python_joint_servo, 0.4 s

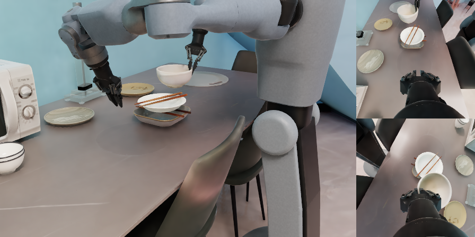R joints -120 -51 78 98 39 -9 -51, 479 -115 168, 5 26 -96, 88 45 17, 9. L joints 134 12 -97 -88 -32 9 75, 437 357 164, 5 -45 -89, -100 -8 -1, 18. Camera -386 1129 541, 56 -75 -36, -80 -60 0
right.servo_j([-2.092, -0.889, 1.358, 1.713, 0.679, -0.161, -0.897])
right.gripper.move(0.009)
left.servo_j([2.337, 0.212, -1.685, -1.542, -0.561, 0.154, 1.309])
left.gripper.move(0.018)

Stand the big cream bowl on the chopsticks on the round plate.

right.servo_j([-2.108, -1.090, 1.461, 1.681, 0.693, -0.089, -0.939])
right.gripper.move(0.000)
left.gripper.move(0.019)
